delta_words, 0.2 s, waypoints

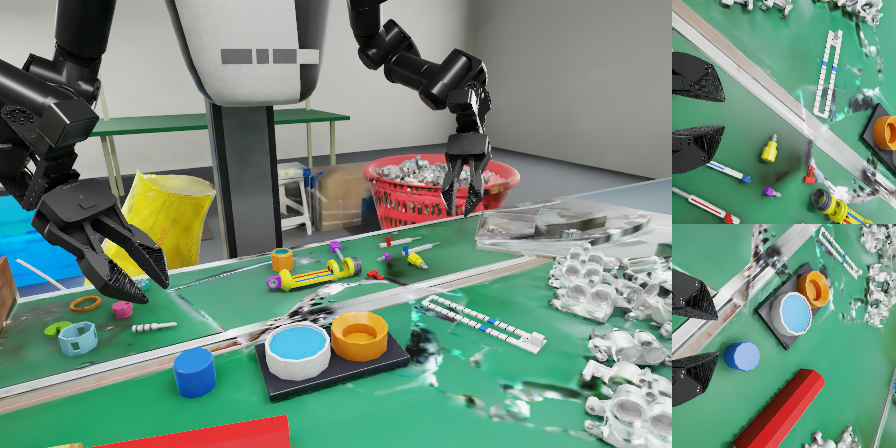R -245 259 471, 67 72 -20, -35 6 -93, 32. L 250 269 802, -22 82 -53, -86 8 50, 22. Camera 366, -1 34 94, 100 2 0

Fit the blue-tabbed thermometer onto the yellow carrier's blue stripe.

R right 4 down 5 away 11 ccw 3 close 1 L left 12 down 4 tipaway 2 cw 3 tipright 1 close 1
